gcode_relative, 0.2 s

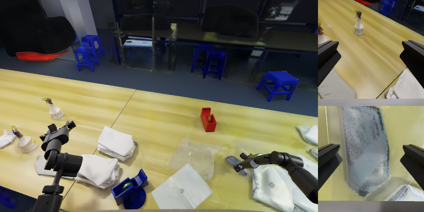R 609 -512 40, 41 0 -91, 49 -84 23, 74. L 647 523 364, 79 47 -40, 55 -83 11, 76. Base. Camera 118 1 962, 76 0 -66, -1 -100 -1

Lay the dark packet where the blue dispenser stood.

T1 G91 G1 X0.0 Y0.3 Z-11.5 A0.0 B0.0 C0.0 S77.6
T2 G91 G1 X0.0 Y0.0 Z0.0 A0.0 B0.0 C0.0 S77.3
